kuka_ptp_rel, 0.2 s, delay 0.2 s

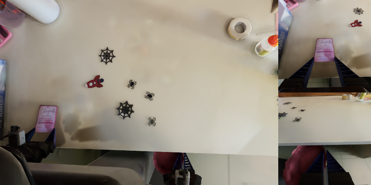R joints 47 -27 39 -80 -42 -47 -114, 24 -235 -48, 85 1 -53, 1 -100 0, 11. L joints 67 22 -17 -130 -16 13 66, 102 250 32, 68 -1 -74, -2 -100 -1, 70. Camera 176 -210 842, 7 15 -99, 1 -99 -15

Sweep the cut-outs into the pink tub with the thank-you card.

R: GRIP(0.0)
L: PTP_REL {A1 -7.73, A2 -0.96, A3 0.84, A4 -5.26, A5 7.09, A6 16.50, A7 5.55}
L: GRIP(29.7)
